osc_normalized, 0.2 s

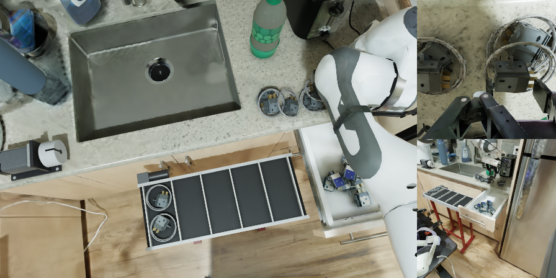R 797 -113 76, 17 13 -98, -12 99 11, 52. Camera 444 181 850, 26 5 -97, -4 -100 -6

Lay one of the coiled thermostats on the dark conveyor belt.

[0.004, 0.003, -0.022, 0.000, 0.000, 0.000, -0.17]
